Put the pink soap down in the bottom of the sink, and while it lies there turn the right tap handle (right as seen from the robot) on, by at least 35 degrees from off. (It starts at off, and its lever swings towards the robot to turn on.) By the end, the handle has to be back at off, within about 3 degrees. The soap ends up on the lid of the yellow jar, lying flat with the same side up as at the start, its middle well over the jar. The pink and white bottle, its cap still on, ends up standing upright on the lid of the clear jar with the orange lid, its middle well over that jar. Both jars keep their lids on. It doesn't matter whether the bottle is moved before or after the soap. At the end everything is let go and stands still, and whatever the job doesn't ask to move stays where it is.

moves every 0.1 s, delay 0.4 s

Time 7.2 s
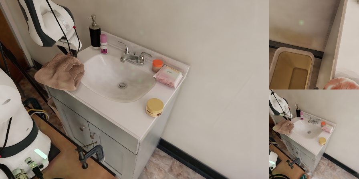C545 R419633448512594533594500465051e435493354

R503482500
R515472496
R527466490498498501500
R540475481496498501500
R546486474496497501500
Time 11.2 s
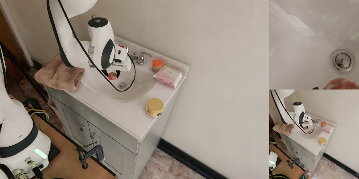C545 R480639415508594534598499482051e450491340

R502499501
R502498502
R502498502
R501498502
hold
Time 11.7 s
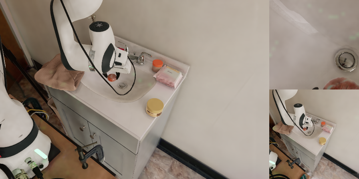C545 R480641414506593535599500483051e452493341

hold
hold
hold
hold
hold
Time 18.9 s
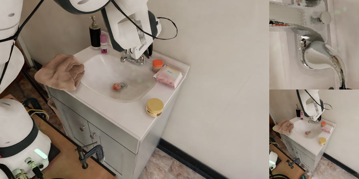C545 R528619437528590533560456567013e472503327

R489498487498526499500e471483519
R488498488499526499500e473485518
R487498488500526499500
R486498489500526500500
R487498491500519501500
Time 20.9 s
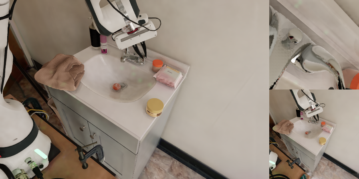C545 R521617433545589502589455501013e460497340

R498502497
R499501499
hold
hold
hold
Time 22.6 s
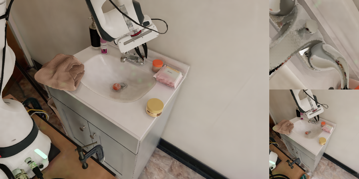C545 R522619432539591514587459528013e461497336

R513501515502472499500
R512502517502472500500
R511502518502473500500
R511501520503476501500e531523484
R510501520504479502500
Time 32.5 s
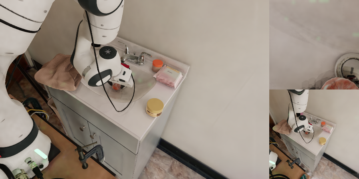C545 R485665423506590543596507472058e472516354

R500499498499500501495
R500499498499500501495
R497490495499500501506
R495481491
R490467484493501500500
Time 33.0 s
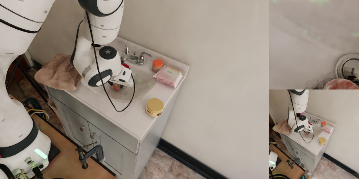C545 R485665423506590543596507472051e472516354

R486453478488501499500
R488441470483506499500
R491434466481512498500
R492442475487512497500
R495444476492518499500
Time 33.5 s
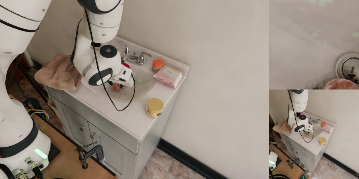C545 R484664422504591541596508473051e469513353

R499451471496522501500
R507456464497527502500
R510457462498529502500
R509457464499529502500
R506456466499528503500
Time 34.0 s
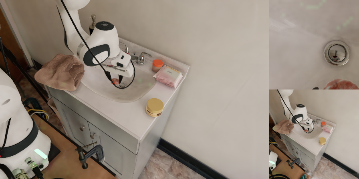C545 R484647414508597522593500463051e444495352

R505457466501528503500
R506458466502528502500
R508460465503528500500
R509463463503528499500
R512466462504527498500
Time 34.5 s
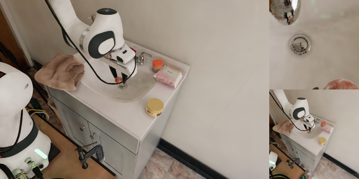C545 R492633401514598513576498435051e434486340

R514469461504526497500
R508475471504519498500
R508478471504518496500
R509479471504519495500
R507482475504517495500
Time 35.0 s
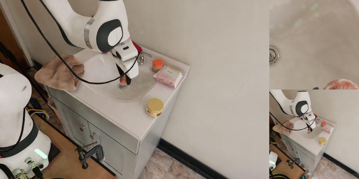C545 R499622387519598507549496413051e431482323

R510483472504517494500
R511483470504518493500
R510485472504516494500
R509485475504515494500
R507486479504513494500
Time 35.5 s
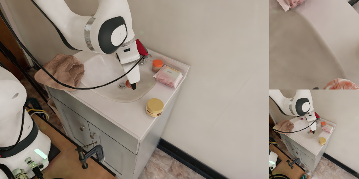C545 R506616375526596504528496404051e427481313

R506487483504512494500
R504489487504510495500
R502490490504508495500
R499491496504506496500
R498492498504505496500
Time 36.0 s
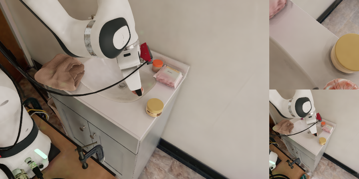C545 R513613363533594499510496401051e424481310

R498492499505504497500
R499491498505504496500e491501487
R500491497505504496500
R499491498505505496500
R497492502505503497500
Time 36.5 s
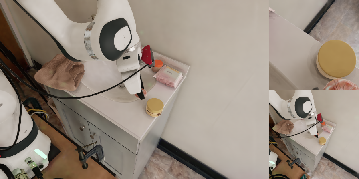C545 R515612358536593496501496400051e422481309

R496493504505502498500
R495494505504501498500
R495494505504501498500
R495494505504501498500
R495494505504501499500
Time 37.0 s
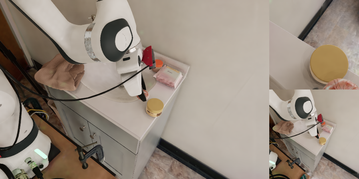C545 R517611356538592495497496400051e422481308

R495494505504501499500
R496495503503501499500
R497497502
R498499501
hold
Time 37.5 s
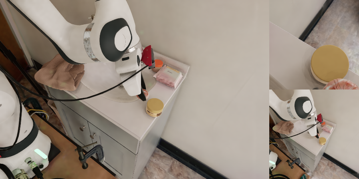C545 R516611356539592496497497400051e421481307

hold
R502501500
R502501500
R502501501
R502501501
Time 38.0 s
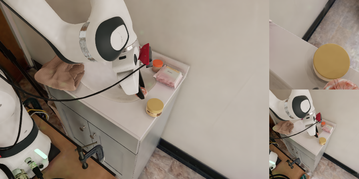C545 R515609357540592498496500400051e419481306

R502501501
R502501501
R502501501
R509503500
R516505500
R531508499
R543512498
R538512498
R537516499498498501500
R534518501498498502500
R527519502499498502500
R522521502
R514520503
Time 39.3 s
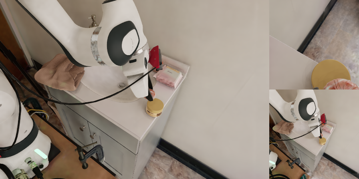C545 R524610355541591499494501400051e425481310

R508518503
R506515502
R505512502
R504509501
R504508501
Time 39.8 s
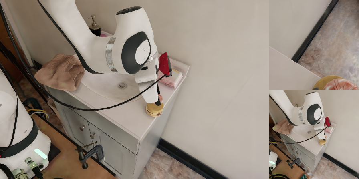C545 R532616355541591499496500400051e434482318

R504506501
R505505501
R505504501499500500520
R505504501499500500520
R504504501500500500511
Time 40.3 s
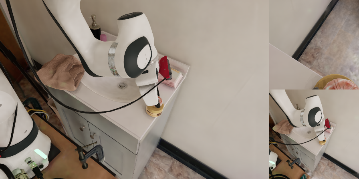C545 R532619355540592499497500400051e437483321

R504504501
R503504500
R502503500
R498493500
R493482500
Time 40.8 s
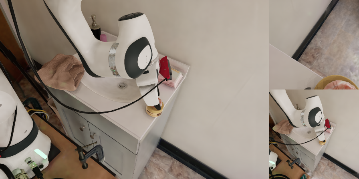C545 R532620356540592499497500400070e438483321

R482469507500497501500
R470457512499494502500
R459460521499489503500
R450468527499485504500
R447479528499484505500
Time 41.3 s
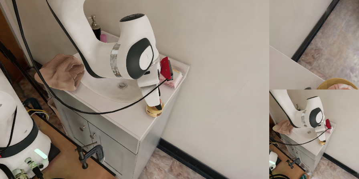C545 R533620356540591499497500400070e438483321

R447488528499483506500
R450492529498482506500
R453493528498482506500
R454492528498482505500
R454491528498482505500
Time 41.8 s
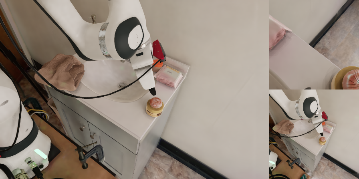C545 R524610367540592503511499401070e429481314

R454491527498482505500
R454490527498482505495
R454490527498482505495
R455491526498482505500
R455491526498482505500
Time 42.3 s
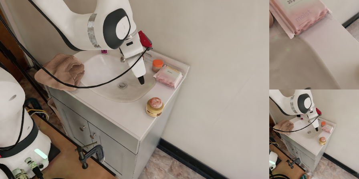C545 R512609380535593509532497405070e426481312

R456491527498481505500
R458490527498481505500
R460490528499481504500
R461489530499481504500
R463490530499482504500
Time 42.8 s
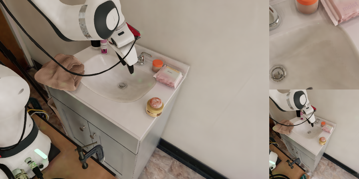C545 R499608394530594515552497415066e425481312

R464491532499482503495
R466492533498481503495
R468494533498482503500
R470496536498481502500
R471498537499481502500
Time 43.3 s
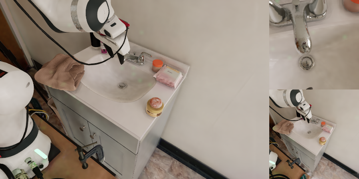C545 R486606407523595521570499428064e426481313

R473499538499482501500
R474499540500482501500
R475499542501482500500
R476499542502481500500
R479500539502483500500
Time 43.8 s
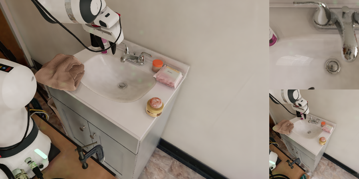C545 R475604422517595526584500446061e427481318

R483500535502485500500
R486500529502487500500
R489500524502489500500
R490499519502491501500
R493499512501493501500
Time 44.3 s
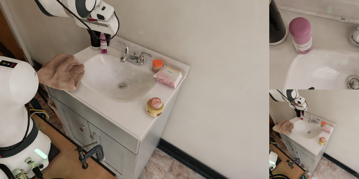C545 R466603437512594531594499465061e426482327

R493498510501494501500
R494498508501495501500
R493498509502495502500
R492499509502494502500
R492499509501494501500
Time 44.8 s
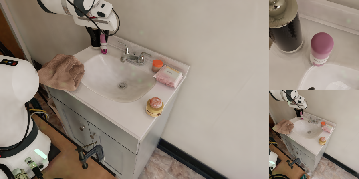C545 R463604445510593534597499475061e425483333

R492499508501495501500
R493499506501496501500
R494499504501497502500
R495499501501498502500
R496499500
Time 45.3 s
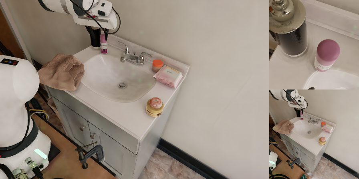C545 R462603448509593536598498479061e425483335

R495499500
R495499500
R496499499
R498499499
hold
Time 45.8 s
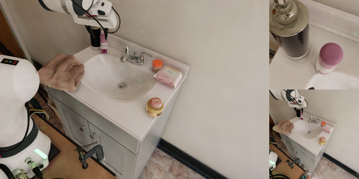C545 R462603450509593536598498480061e425484336

R500499498
R500499498
R500499498
R500499498
R501499498
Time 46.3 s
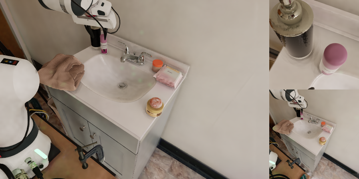C545 R460603450507593537598500482061e424484336

R500499498
hold
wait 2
R500505504
R501511509500502500500
R504522519500503500500
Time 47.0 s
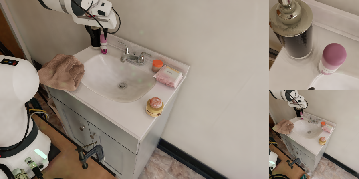C545 R461603450507593537598500482061e424484337

R506533529499505499500
R508531529499504498500
R510533531499504498500
R510532531499504498500
R510529529499503499500
R509527528
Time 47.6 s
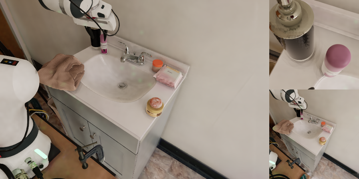C545 R460607452506592537598502479061e424485340

R509525525
R508524523
R507519519
R506515516
R505511513500500499495
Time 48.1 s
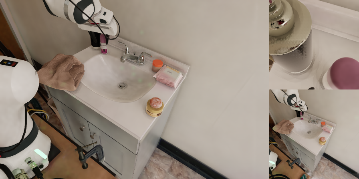C545 R462616460508593536597501475061e423490353

R504508510500500499495
R503506509500500499491
R503506508500500499493
R503506507
R502506507
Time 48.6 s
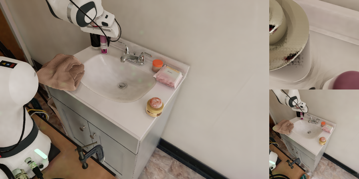C545 R463620463508593536597501475058e424493358

R502506507
R502505505
R501503504500500499495
R500501502500500500495
R499499500500500500490
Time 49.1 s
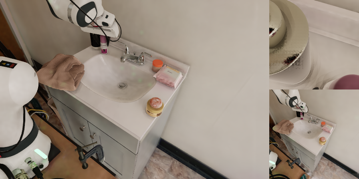C545 R463621464509593536597501475051e424494359

R499498499500500500490
R499498498500500500490
R499498498500500500490
R499498498500500500490
R499498498500500500495
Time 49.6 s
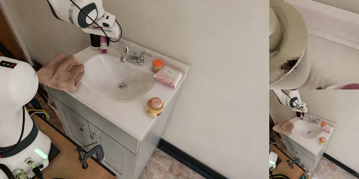C545 R464622466509593536597500475040e424495361

R499498498500500500495
R498488494500500500495
R497478489500500500505
R497460480
R497446470
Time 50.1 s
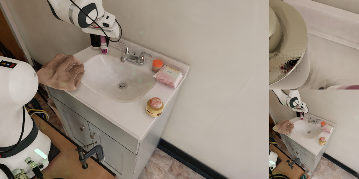C545 R464622466509593536597500475037e424495361

R504437458
R511433450498502502500
R522448450498504502500
R530465453498505501500
R536481458498506501500
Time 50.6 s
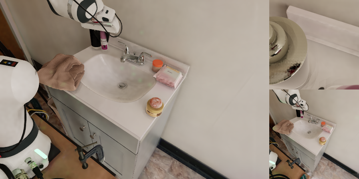C545 R465613465510592538597499476037e423491355

R528493469498504500500
R531498473497504499500
R534500475497503499500
R540499474498503499500
R534498477498502499500
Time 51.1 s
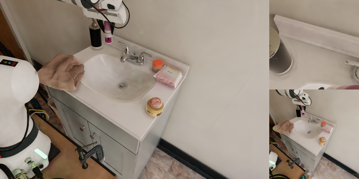C545 R474596451510592538596501471037e426484336

R535498477498502500500
R535498478498503500500
R539498477499503501500
R532498481499503501500
R534497481499503501500
